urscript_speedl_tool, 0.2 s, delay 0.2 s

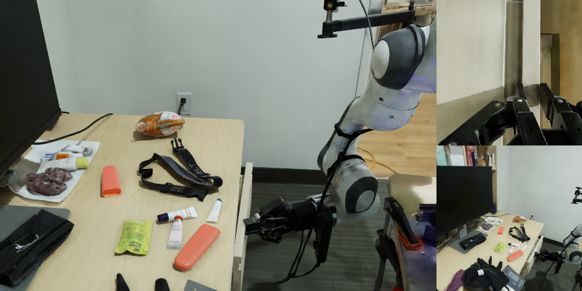R 75 745 862, -95 -2 -31, 2 -100 0, 22. Camera 631, 0 51 86, 100 0 0

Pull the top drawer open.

speedl(in_tool([0.019, 0.000, -0.036, 0.00, 0.00, 0.00]), a=5)
rq_move(254)
